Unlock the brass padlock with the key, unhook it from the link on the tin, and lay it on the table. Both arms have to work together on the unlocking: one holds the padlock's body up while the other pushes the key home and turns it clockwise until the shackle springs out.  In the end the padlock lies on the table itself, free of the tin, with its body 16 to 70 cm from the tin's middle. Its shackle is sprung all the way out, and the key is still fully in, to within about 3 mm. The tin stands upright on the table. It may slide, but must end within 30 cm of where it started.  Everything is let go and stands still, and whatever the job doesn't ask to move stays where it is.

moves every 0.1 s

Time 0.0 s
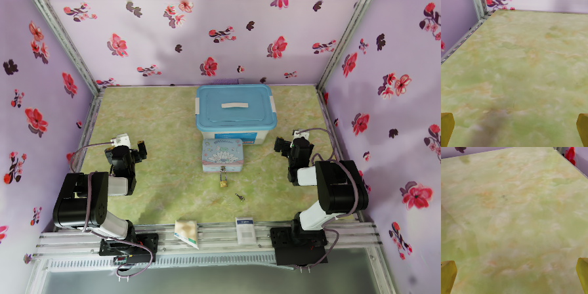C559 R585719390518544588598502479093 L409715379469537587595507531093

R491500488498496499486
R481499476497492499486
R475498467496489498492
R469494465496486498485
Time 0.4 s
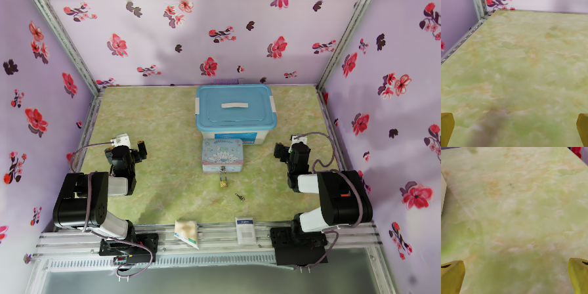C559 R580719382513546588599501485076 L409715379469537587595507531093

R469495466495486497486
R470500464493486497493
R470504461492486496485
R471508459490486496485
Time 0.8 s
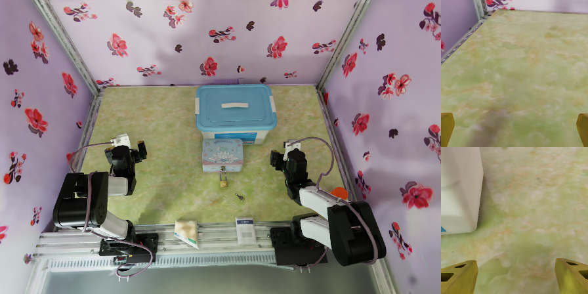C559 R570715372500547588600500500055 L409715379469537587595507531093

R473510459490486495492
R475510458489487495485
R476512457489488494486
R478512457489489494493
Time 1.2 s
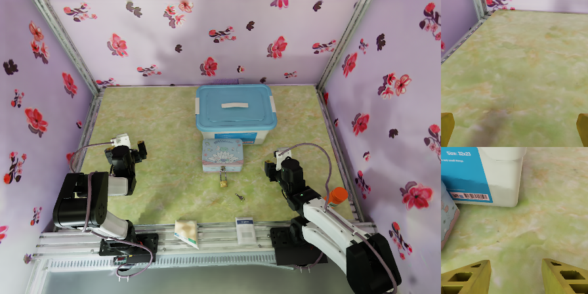C559 R560714363486551585599498517038 L409715379469537587595507531093

R482513458489491494494
R485513459489493494494
R486509462491494494500
R484506466492493494500
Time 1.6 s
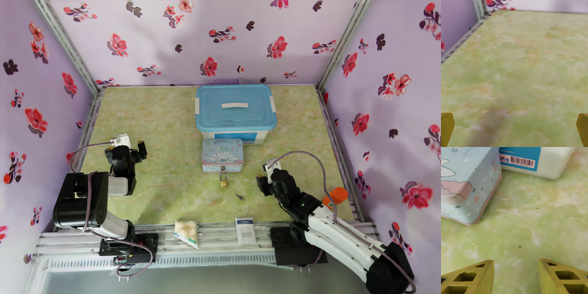C559 R548718347473561575593496537032 L409715379469537587595507531093

R482502471493493495500
R483496478495494496500
R477495483496493498500
R473498486495490497500
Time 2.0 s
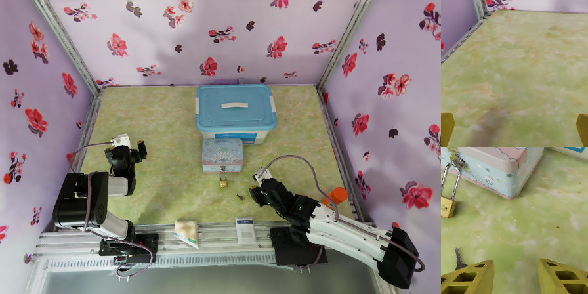C559 R540721338465568564586495551032 L409715379469537587595507531093

R479498491496493498500
R475496496497491500500
R469494498497490503500
R464492499498488505500
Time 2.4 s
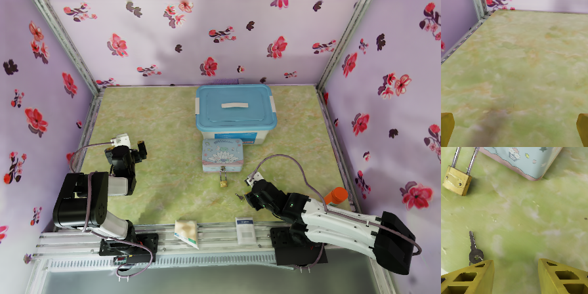C559 R536726334466576555581494559032 L409715379469537587595507531093

R468489501500489506500
R470487502501490506500
R470485503502490507500
R471487503501490505500
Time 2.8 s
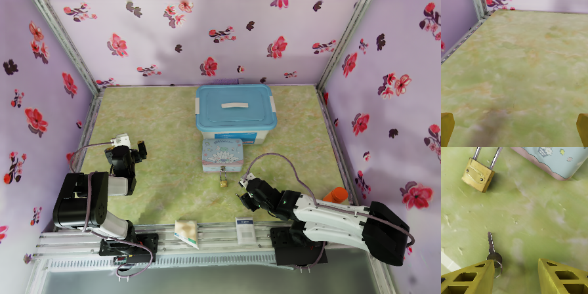C559 R531728333462579549576496565032 L409715379469537587595507531093

R473487503502491505500
R474486503502492506500
R475486504502492506500
R476486503502492505500
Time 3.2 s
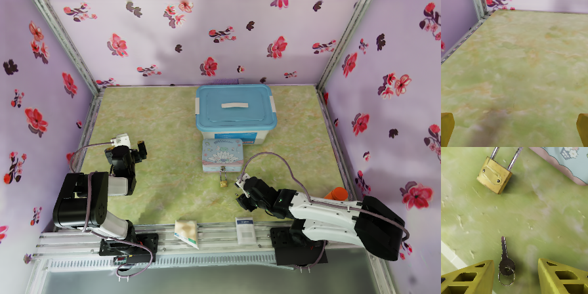C559 R528730332459580544571497570032 L409715379469537587595507531093

R476486503502493505500
R479485505502494505500
R482485505503496505500
R484485505503497505500
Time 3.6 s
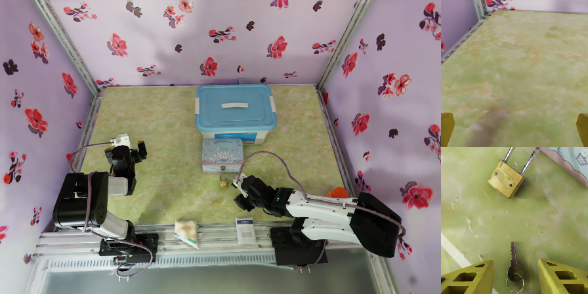C559 R525730332458581541568498573032 L409715379469537587595507531093

R486485506504498505500
R486486505503498505500
R486486505503498505500
R488487504503498504500
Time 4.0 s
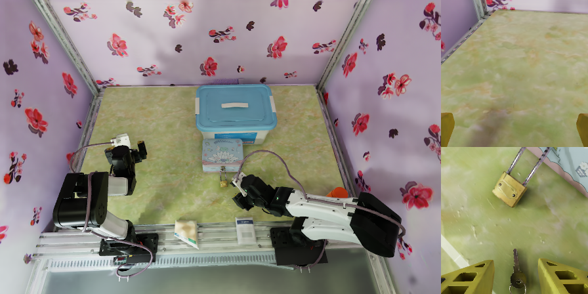C559 R523727333455579542568499574032 L409715379469537587595507531093

R492492503502498503500
R497497501
hold
hold
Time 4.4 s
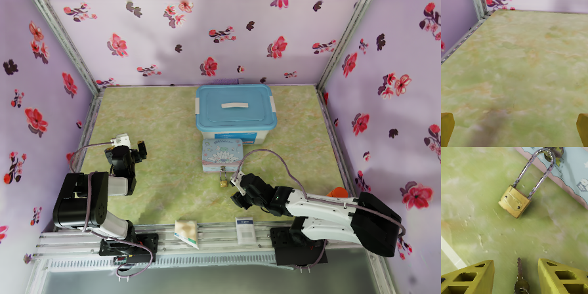C559 R522726333453577543567499575032 L409715379469537587595507531093

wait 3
R505506499
R507511498
R508513497
R511517496
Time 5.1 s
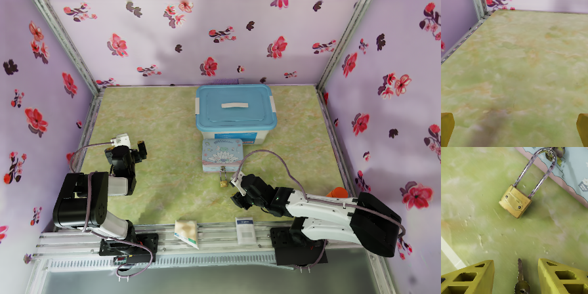C559 R522727333452576543566499575032 L409715379469537587595507531093

R510516496
R509515497
R508515498
R507516498
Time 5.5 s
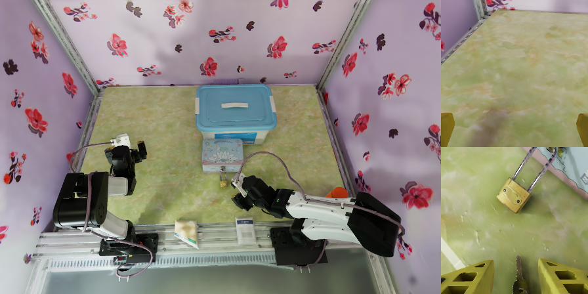C559 R522729333451576543566500575032 L409715379469537587595507531093

R507518498
R506518497
R506514497
R506510498
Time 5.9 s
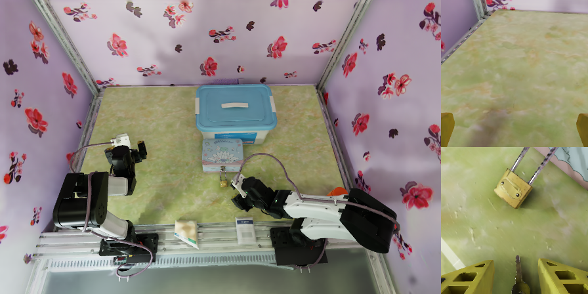C559 R522732333452576543566499575032 L409715379469537587595507531093

R506508498
R507509497
R508510496499501498500
R509510496498501497500
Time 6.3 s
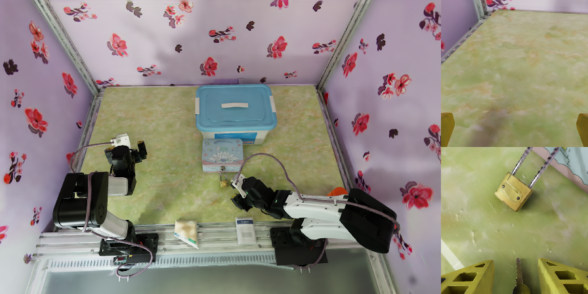C559 R522732333451576543566500575032 L409715379469537587595507531093

R508509496498501497500
R505505498
R504504498
R503504498
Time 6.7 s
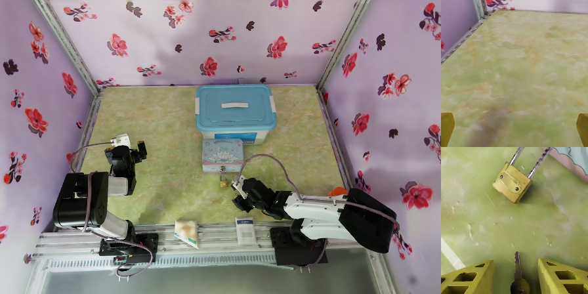C559 R523733333452577543566499575032 L409715379469537587595507531093

R503503499
R502502499
R502501499
R502501499
R502501499
R502501499
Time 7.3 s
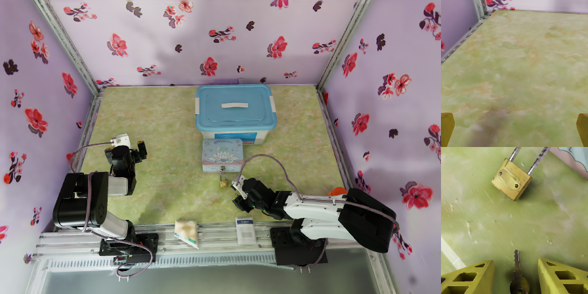C559 R523733332453577543566499575032 L409715379469537587595507531093

hold
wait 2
R501501501
R500502502
R500503502
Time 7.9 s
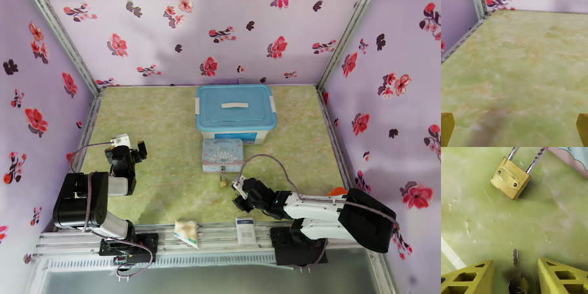C559 R524734333453577543566499575032 L409715379469537587595507531093

R500503501
R500502501
R500502500
R500503500
R500503500
R500502500
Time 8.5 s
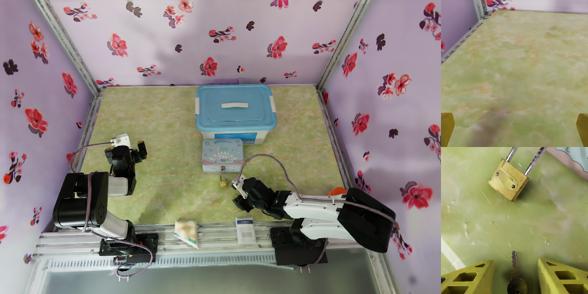C559 R524734333453577543567499574032 L409715379469537587595507531093

R500502499
R501502499
R501503499
R501502499500500499495
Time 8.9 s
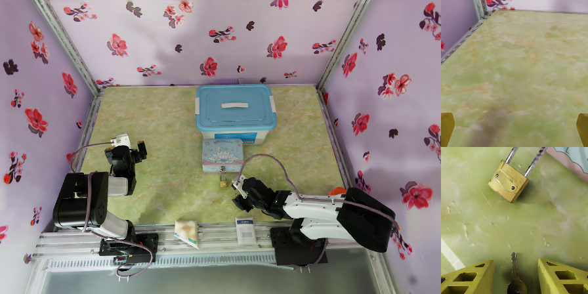C559 R523734333453577543567499574031 L409715379469537587595507531093

R501502499500500499495
R501502498500500499494
R501502498500499499494
R502502498499500499494
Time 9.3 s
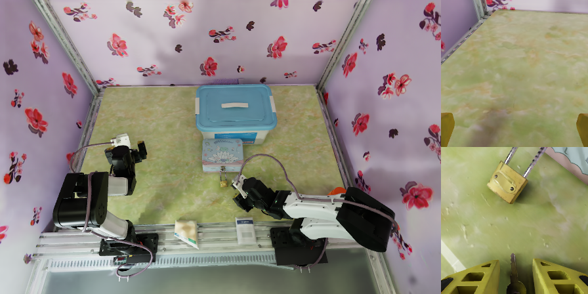C559 R523734333453577544567499574022 L409715379469537587595507531093

R502502498499500499494
R502502498499500499494
R502502498499500499494
R502502498499500499494
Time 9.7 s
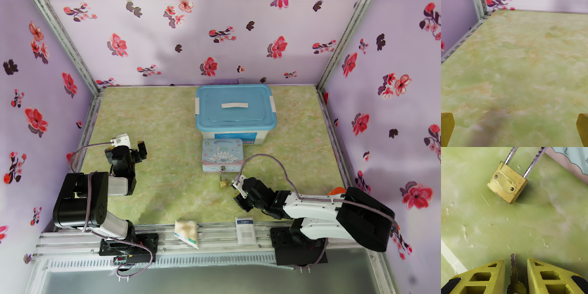C559 R523734333453577544567499574014 L409715379469537587595507531093

R502502498499500499495
R502502499499500499495
R502502499499500499495
R502502499499500499495
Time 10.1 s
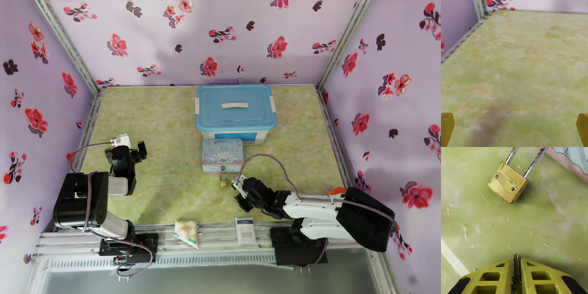C559 R523734333452577543567499574004 L409715379469537587595507531093

R502502498
R502502498
R502502499
R502502499
R502502499500500499507
R502502498
R502502499
R502502499
R502502499
R502502499
R502502499
R502502499
R502502499
R502502499
R505496501500508500500
R508490502500515500500
R511489504500521500500
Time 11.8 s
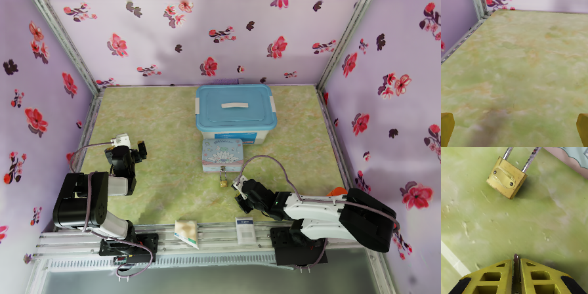C559 R525733332455577545571500571004 L409715379469537587595507531093

R512488508501526500500
R511488512502527501500 L514500493496501499490
R510488513503526501500 L527500487493501498490
R509489514504524502500 L536498481490501497494
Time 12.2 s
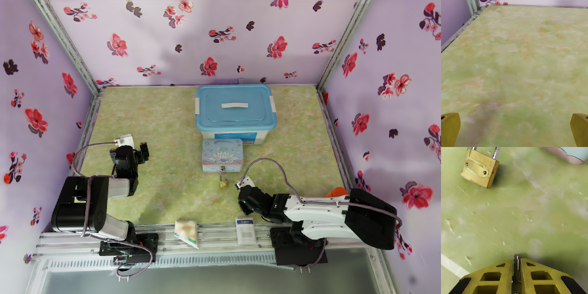C559 R528733331466579551583500555004 L415715378473541587596507527084

R508489514504523502500 L536498478489499497489
R507489514504523502500 L532502475487497497489
R507489514504523501500 L530503476486496498495
R507489513504522501500 L530500477486495498490
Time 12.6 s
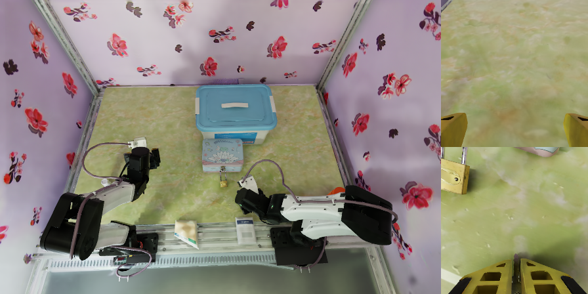C559 R531733332476579556592500539004 L429715371478551583598507521071

R508489513504522501500 L530498478487495498490
R508490512504522501500 L528497477487495498494
R508491511505522501500 L527497475487495498489
R507492511505521501500 L527496475487494499490
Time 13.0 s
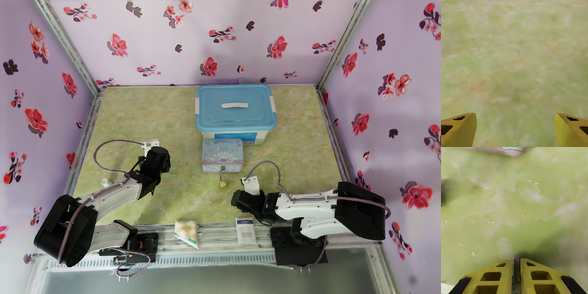C559 R533733333487579560598499522004 L443715365482562576598506518056

R508493510504521501500 L528496475488494499495
R508496509504518501500 L528497475488495500495
R507498508504515500500 L527501474486495501495
R507500507503513499500 L525502474486495501500
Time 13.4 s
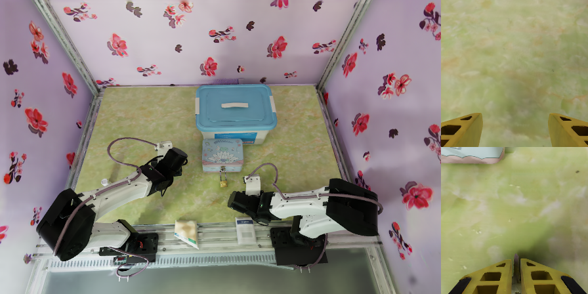C559 R535733335495577563600500507004 L456713359486571569599504515049

R506500506502510499500 L526501475487495501500
R505500504501506499500 L527501475487495501500
R504500502500504499500 L528502476487496502500
R504500502500503498525 L530504477486497501500
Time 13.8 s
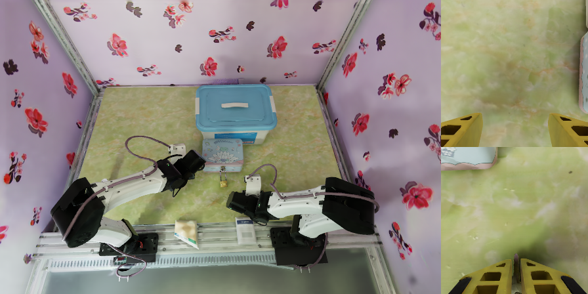C559 R535733335497577564600501503004 L467713354488578562599504515049

R504500502500502498525 L531506477486498501500
R503500502500502498514 L531507477486498501500
R502494500504501498500 L532508478486498501500
R502487498509501499500 L533509479486499500500
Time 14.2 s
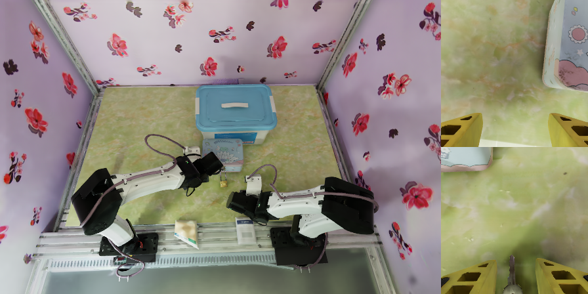C559 R536733335500576565600499502028 L483715349491585552599502514049

R501481498512500499500 L532510481486499501500
R498481500516500501500 L533512482486499501500
R497481504519500504500 L533514483486500501500
R495482505520501506500 L530514484487500502500
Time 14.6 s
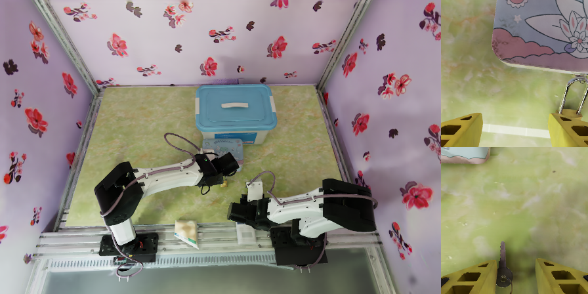C559 R539732332501570571600493505028 L496719346495590542599499513049

R493482507518501507500 L519511486489500503500
R490482508517501507500 L514509487490499503500
R489483508516501508500 L511508488491500503500
R488484507515501508500 L511508489492500504500
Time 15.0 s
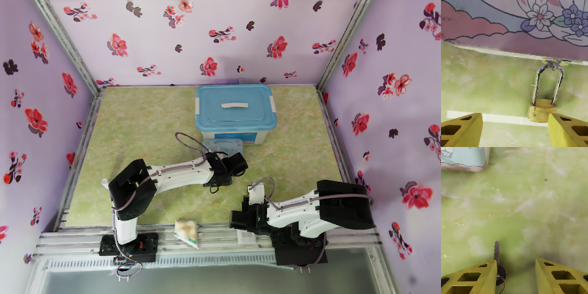C559 R540732332502563578600491505028 L504721345497593536599498512049

R487485506513501509500 L510508489492500504500
R486485506512501510500 L507507489493500505500
R486485506512500509500 L504506490494500505500
R486486505511500509500 L502505490494500505500
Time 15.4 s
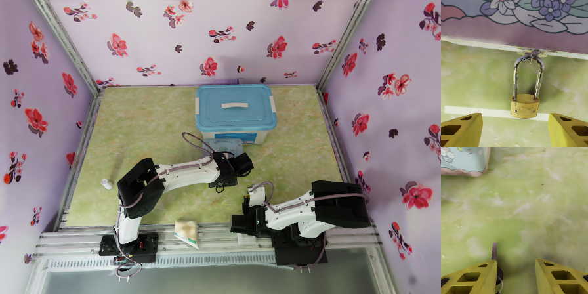C559 R540731332502559581599491504028 L508723344499595532599497512049

R485486505511500509500 L501505490494500505500
R485486505510500510500 L501505491495500505500
R485486505510500510500 L501505491495500505500
R485486505509500510500 L498505491495500505500
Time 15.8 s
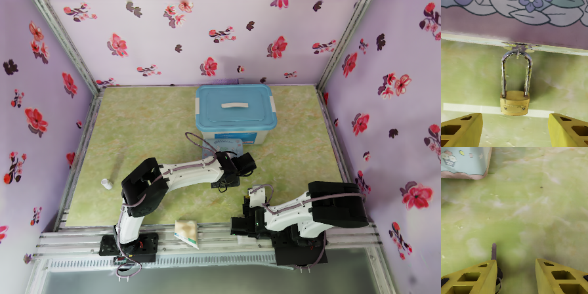C559 R540731332501556583600491504028 L511723343499595530599497512049

R485487505508500510500 L496504491496500505500
R486489504506500508500 L493503492496500506500
R489492503504500506500 L493503492497500506500
R492494502502500504500 L493503493497500506500
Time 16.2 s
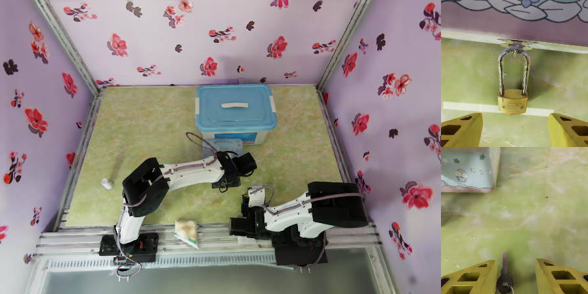C559 R538728333498551586600496504028 L511724343499596529599497512049

R494496501501500503500 L493503493497500506500
R495497500 L494503494497500505500
R496498500 L494502495498500504500
R496499499 L496501497
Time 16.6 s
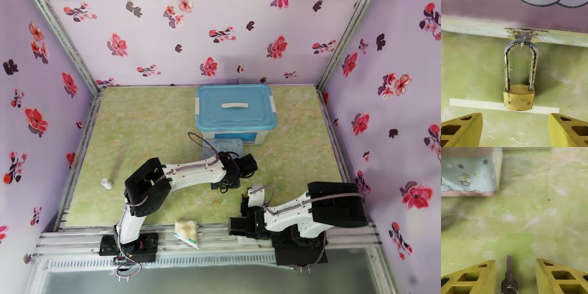C559 R537728333498550587600498504028 L510724341495596527599502512049

R497499499 L498500499
hold
hold
hold
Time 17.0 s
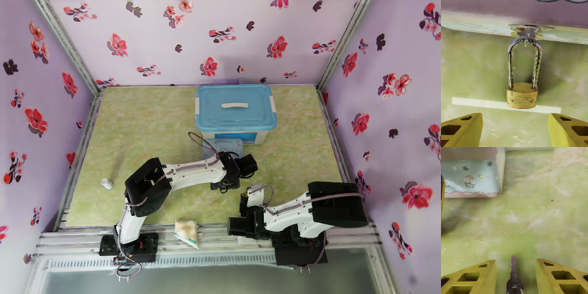C559 R536727333497550587600499504028 L510724341494596527599503512049

hold
hold
hold
hold
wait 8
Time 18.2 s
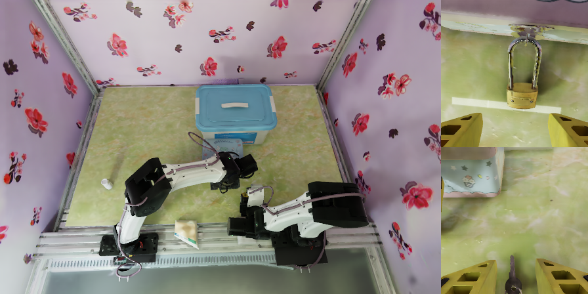C559 R536727333497550587600499504028 L510724341494596527599503512049

hold
R500506496500498500500 L502506503
R500510494500496500500 L504511506501501499500
R500513493500495500500 L505514507
R502514496 L505513508502501497500
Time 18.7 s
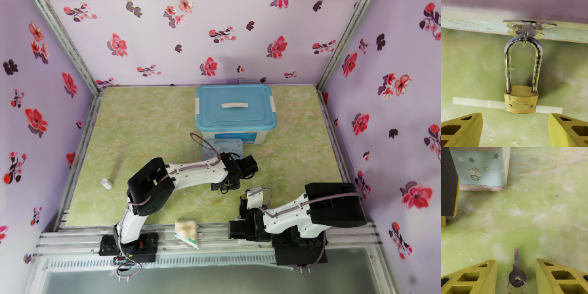C559 R535728331495550586600498507028 L510727341494596526599504511049

R503513499 L504512508502501497500
R502510500 L502512507
R502509500 L498514505
R502511501 L496513504
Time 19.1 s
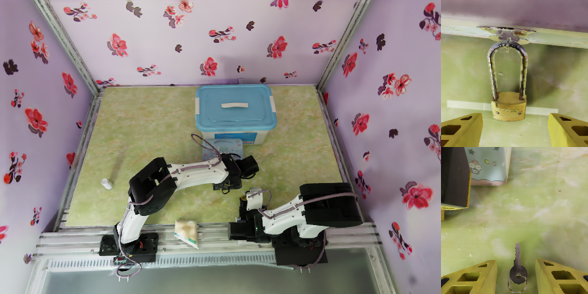C559 R535730331494550586600499508028 L512728342497596528599500511049

R503513501 L495511504
R504511501 L496509504
R503508501 L495508503
R503505501 L495508503
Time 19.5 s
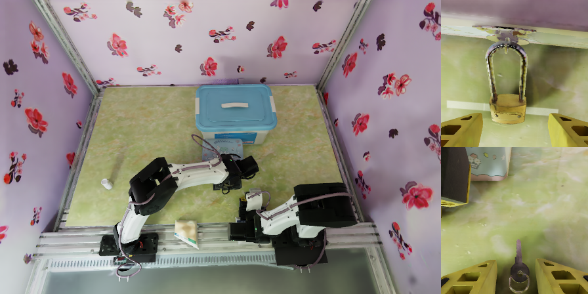C559 R535733331493550586600499508028 L512729343497596528599500511049

R504505501 L494508503
R505505501 L495506502
R505505501 L498503502
R505504501
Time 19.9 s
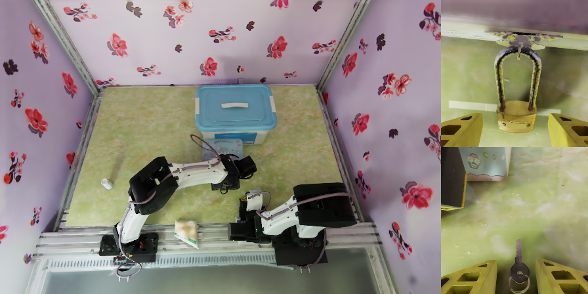C559 R535733331492549587600500508028 L511731343496596528599501511049

R504504500
R504504500
R503504499
R503504499
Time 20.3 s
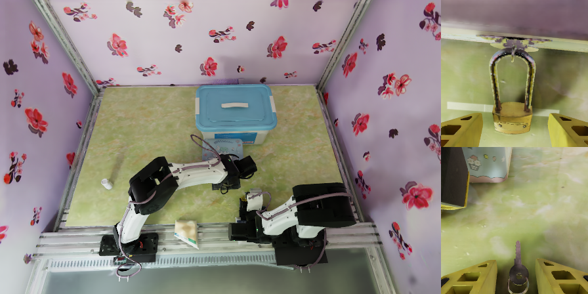C559 R535733331492548587600500509028 L511731343497596528599500510049

R503504499
R503504499 L499501500499500501490
R502504499 L499502500499500501490
R503504499498500499472 L499502500500500500460
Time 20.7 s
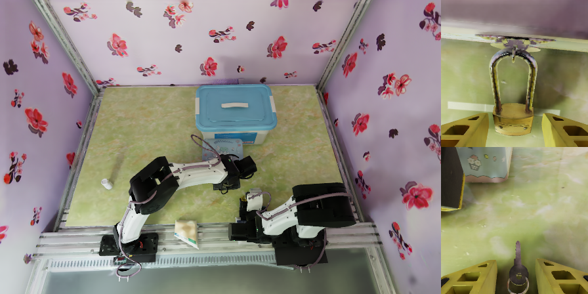C559 R535733331492548587600500509021 L511731343496596528599501510034

R502504498498500499472 L500500500500500500460
R502504498497500499486 L500499500500500500472
R502504498497500499487 L500499500500500500472
R502504498497500499487 L500499500500500500472
R492492497497501499490 L500496499495501499490
R482481495496502499490 L500492498491501498490
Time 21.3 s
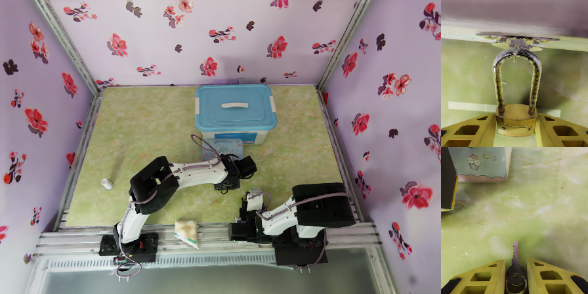C559 R535733331492548587600499509015 L511732343496596528599501510028

R475472494495502499490 L500490497487501498490
R466468494497503501490 L499488495484502498490
R465470494498504501490 L500487493484502499490
R466474493499504500490 L500486494484502499490
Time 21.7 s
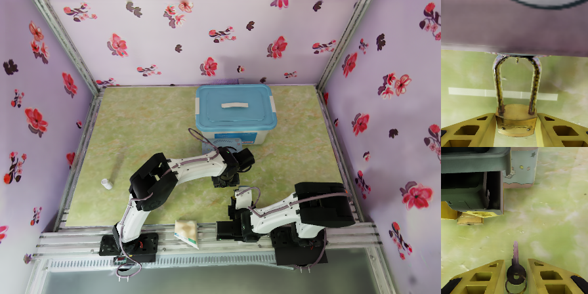C559 R523726329494554584600500507015 L511730343499599514600500509028

R478482495500503499490 L500488495488502499490
R483484499500503498490 L499488495489502499490
R485485502 L499488495490502500490
R480484504500502500490 L500488495490502500490
